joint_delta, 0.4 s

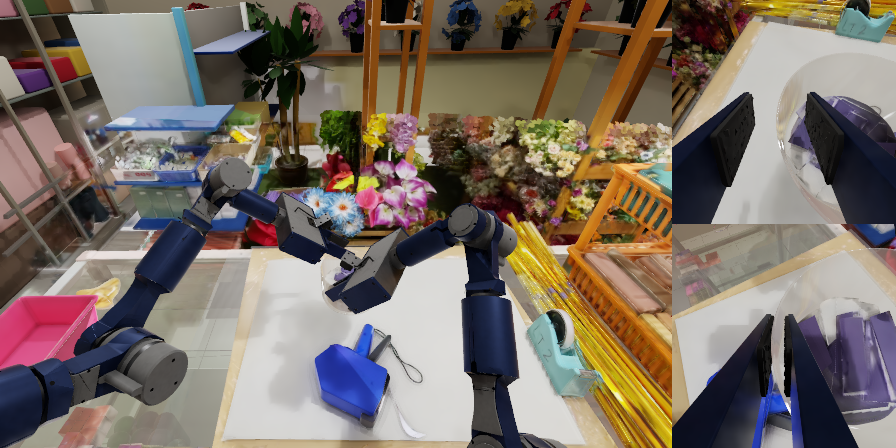R joints -62 121 96 -94 6 102 -57, 554 15 173, 26 62 -74, 90 -43 -4, 7. L joints -142 -110 104 -58 -36 79 47, 666 -5 190, 20 -74 -65, -97 -26 0, 37. Torso joints 646. Base. Camera 111 1 659, 81 2 -58, 1 -100 -2

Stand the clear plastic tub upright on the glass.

R500500500500500500500493 L502498501512501489507499 B500500500
